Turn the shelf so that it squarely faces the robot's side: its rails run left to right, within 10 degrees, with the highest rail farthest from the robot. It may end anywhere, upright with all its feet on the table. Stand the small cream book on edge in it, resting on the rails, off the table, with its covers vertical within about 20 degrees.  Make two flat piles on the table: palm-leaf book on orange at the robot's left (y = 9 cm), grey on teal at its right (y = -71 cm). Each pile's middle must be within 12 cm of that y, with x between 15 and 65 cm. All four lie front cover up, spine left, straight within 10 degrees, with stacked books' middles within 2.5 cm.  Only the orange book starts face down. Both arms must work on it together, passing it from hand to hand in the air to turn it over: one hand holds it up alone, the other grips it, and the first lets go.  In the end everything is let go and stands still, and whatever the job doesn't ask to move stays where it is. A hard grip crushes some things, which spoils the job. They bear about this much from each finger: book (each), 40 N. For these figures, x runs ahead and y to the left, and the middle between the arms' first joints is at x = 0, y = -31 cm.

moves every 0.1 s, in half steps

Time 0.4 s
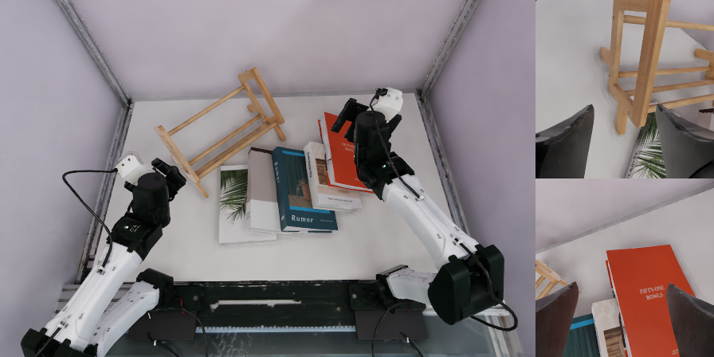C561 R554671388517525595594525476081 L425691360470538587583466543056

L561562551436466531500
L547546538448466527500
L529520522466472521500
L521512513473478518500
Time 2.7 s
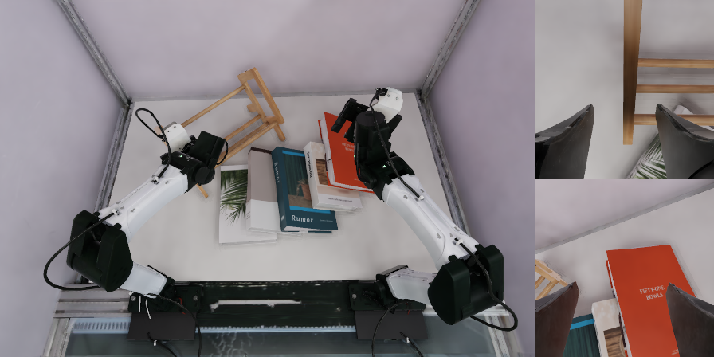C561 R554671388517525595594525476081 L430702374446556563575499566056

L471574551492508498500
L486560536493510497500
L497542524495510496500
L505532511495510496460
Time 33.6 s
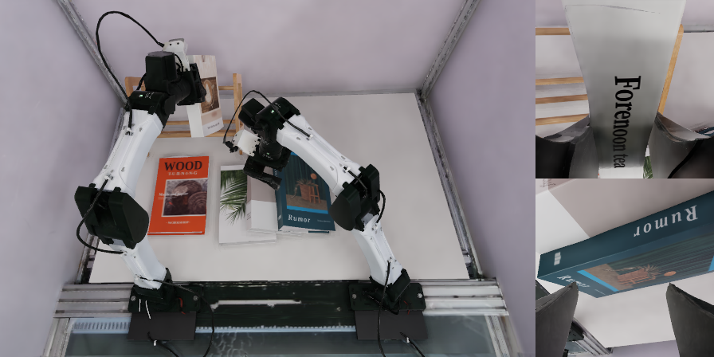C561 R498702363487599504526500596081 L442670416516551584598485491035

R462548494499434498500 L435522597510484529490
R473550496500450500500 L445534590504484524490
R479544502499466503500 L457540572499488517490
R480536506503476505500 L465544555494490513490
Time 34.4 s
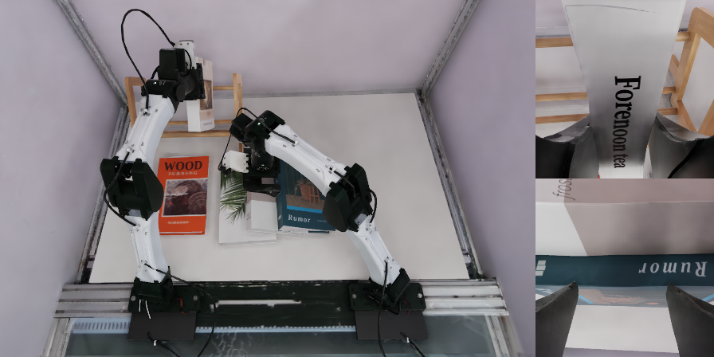C561 R494711362489599498497501600081 L437685431507560580600496494035

R491500501 L475482512508492504490
R491500501 L475478512508492504490
R493500500 L477478513508492504490
R496498498 L479480512508492504490
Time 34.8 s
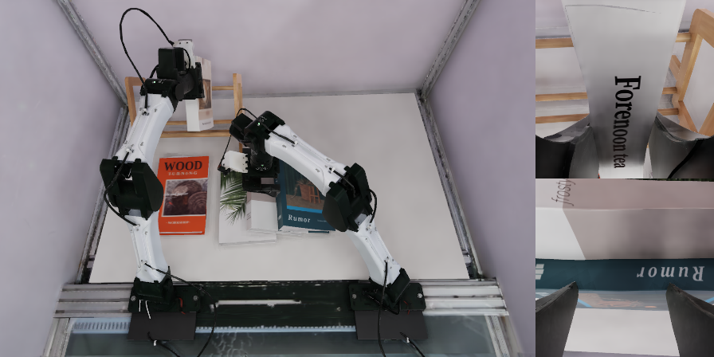C561 R493712362487599498496501600081 L436684432506559580600496495035

R498496497 L481486511508492504490
R501494497 L486494507505494504490
R500490500 L491496508504496502490
R500488500 L497496507
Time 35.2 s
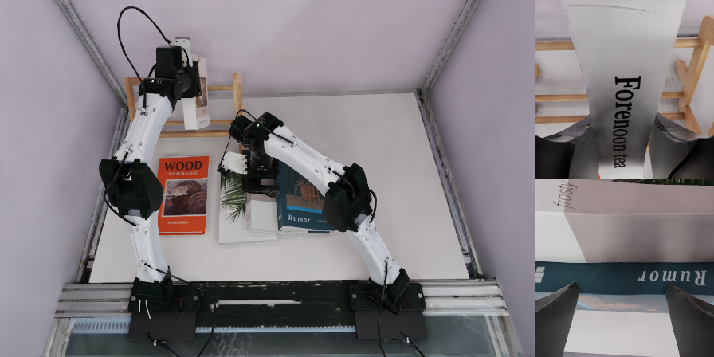C561 R492713362488599498496502600081 L434683432503558581600498498035

R501490502 L501496504
R501490502 L502498503
R500490500
R501490502
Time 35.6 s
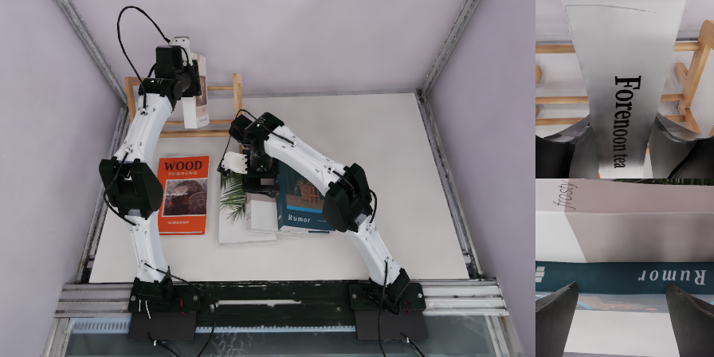C561 R492712362487599498496501600081 L434683433502557582600498498035

R501492502
R500494500
hold
hold
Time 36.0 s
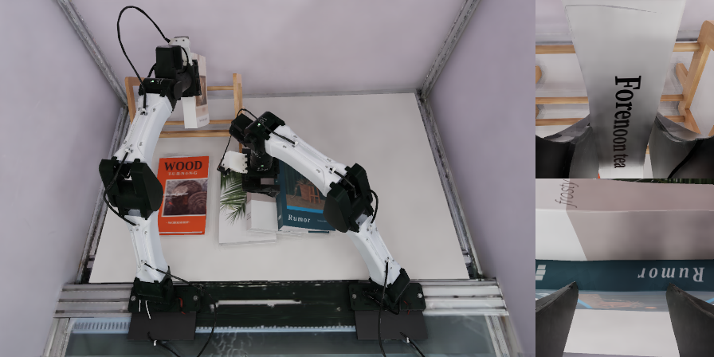C561 R492711362487599499496501600081 L434683433502557582600498498035

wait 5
R517524501 L501520502
R533548499 L502536506
R546570500 L500552507
R544576509 L500558507
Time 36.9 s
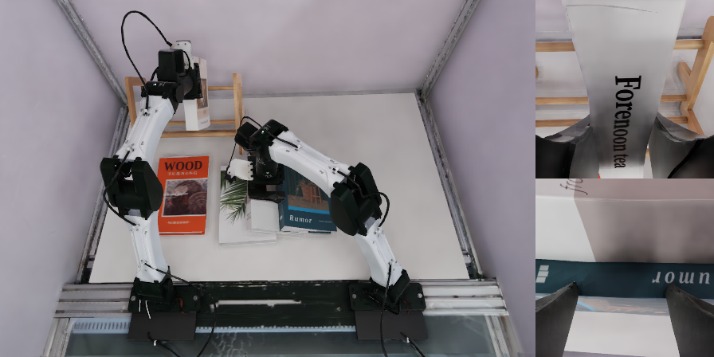C561 R497717359489599496495503600081 L434688434502558582600499498034

R558578521505500504500 L498548508
R572580524505500504500 L498534508
R595576523505500504500 L499520506
R608568524506498506500 L498512504
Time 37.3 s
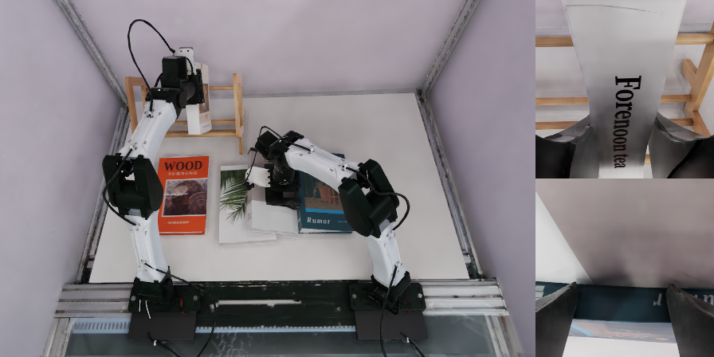C561 R510729359490599496497504600081 L434693435502557582600499498034

R615562524507498507500 L498506501503500498527
R618558525507498507500 L497506499502500499527
R603542527506504506500 L498506497502500499523
R596534525503510501500 L496506493
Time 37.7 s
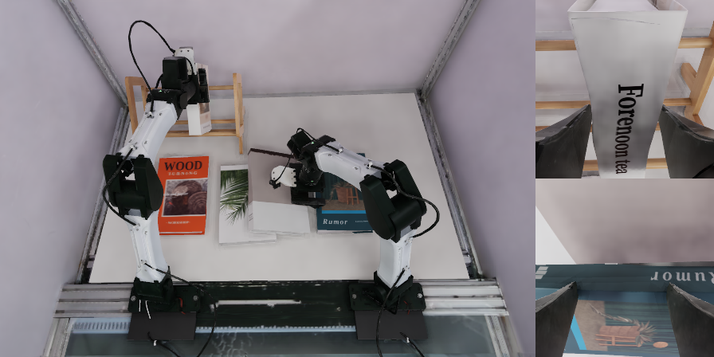C561 R527733362485599500500500600081 L434693435502556583600498498060

R595534513498510497500 L499486455496502498500
R598534502497504495500 L499458419497502495500
R604534493496500493500 L509436383496504486500
R608534488496496491500 L520406368499506477500
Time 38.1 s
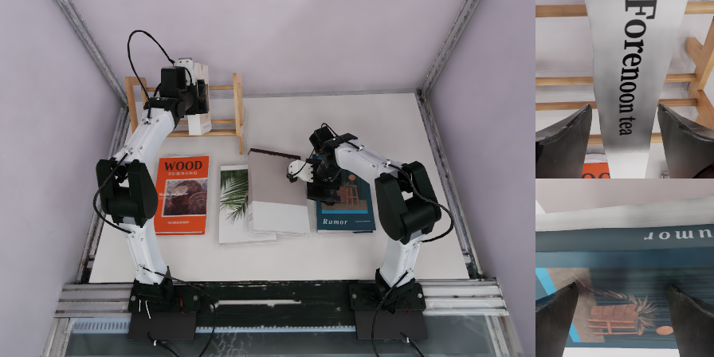C561 R538732364481598502505499600081 L433694425504561580600497498060

R606536486493494490500 L538410356494510463500
R605536485493494490500 L550440348485514452500
R579536485492494488500 L564480337473518441500
R557536484492494488500 L569504331464522435500
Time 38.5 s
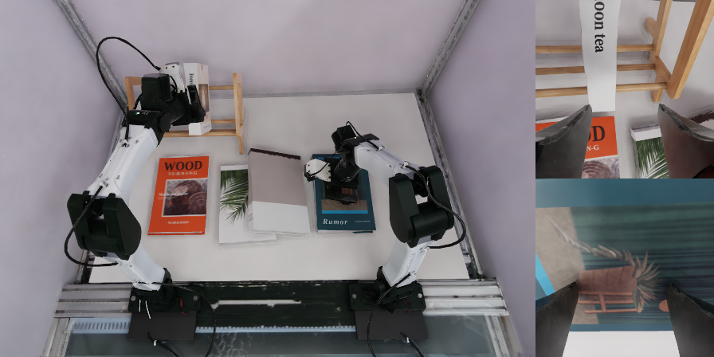C561 R550732364481598504506497600081 L439683404520559578597477492060

R532498483493496490500 L573518333460522430500
R523458484494500492500 L578516337458524427500
R530422487499510496500 L584526349459524421500
R532390498508520502500 L590534361458526420500
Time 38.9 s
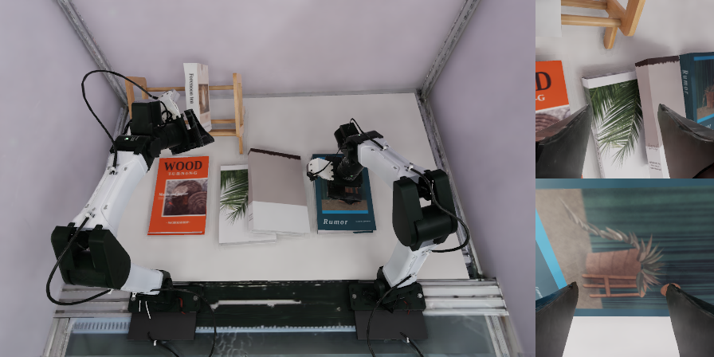C561 R551726364482598505505496600081 L447688381546561565584447491060

R547376505518536509500 L593552377459528417500
R556378501520550515500 L597556397461528413500
R568386500526564524500 L596558417468528416500
R571390505531572532500 L594554432472526418500
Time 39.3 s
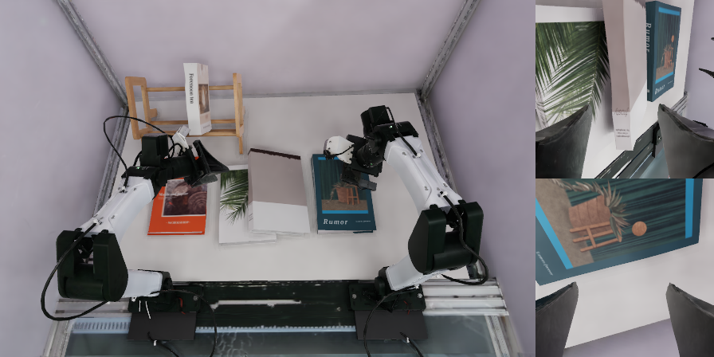C561 R560704366478594527528480594081 L459702365572551547558419500060

R575390512537578538500 L590548452482522430500
R575386522542582541500 L588550465486520440500
R574384535547582545500 L578542477493518457500
R572378543550582546500 L566530487500514468500
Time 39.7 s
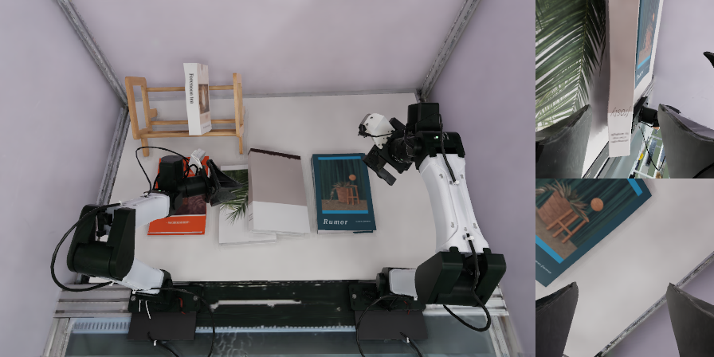C561 R574686365480581555565469569081 L469716359585537538537407507060

R566386548551574543500 L549512498506510477500
R560394546547568538500 L539508498506508484500
R546418544538554532500 L526500495504506488500
R538434542531542528500 L518496491500506493500
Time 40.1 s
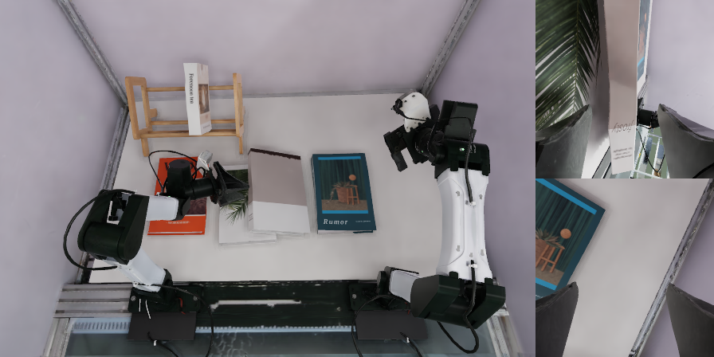C561 R582672367489565575587470539081 L473718360588530538531405503060

R528456539522528519500 L514496488498506494500
R521472534515518512500 L511500488495506496500
R514482529512512507500 L512502485493506497500
R513484527509508503500 L510506483492508498500
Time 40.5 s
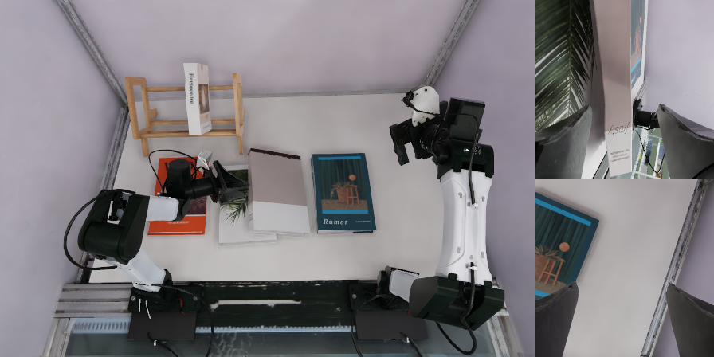C561 R583669369491562578591474531081 L474717360588528539530405501060

R513484527509506503500 L509506484492506498500
R513486527508506502500 L507506488493506497500
R512488525508506502500 L502508492494504499500
R509496521 L501506494
